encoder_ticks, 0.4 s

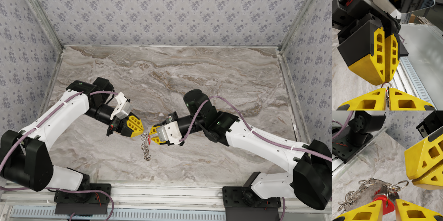R joints 48 74 47 -5 -46 -59, 145 43 223, -15 91 -38, 78 34 52, 11. L joints -20 81 60 -76 75 84, 152 81 243, -33 -91 -26, -94 28 20, 1. Camera -163 -17 925, 50 3 -87, 3 -100 -1
2597,2894,2587,1987,1522,1379,11,1826,2965,2734,1189,2900,3006,1

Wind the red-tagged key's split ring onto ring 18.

2603,2894,2587,1987,1523,1379,12,1826,2965,2734,1189,2900,3006,0
